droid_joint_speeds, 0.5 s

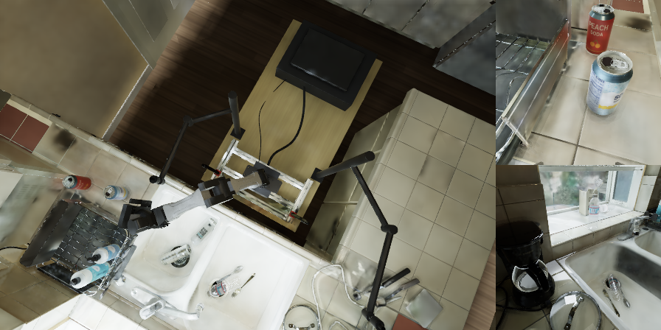R joints -40 130 106 -13 31 18, 407 -440 100, 20 -84 -50, -97 -25 4, 74. Camera 136 -12 1233, -13 -7 -99, -46 89 0

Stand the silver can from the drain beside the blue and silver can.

[0.14, 0.03, -0.07, -0.09, -0.13, 0.02, 0.00]
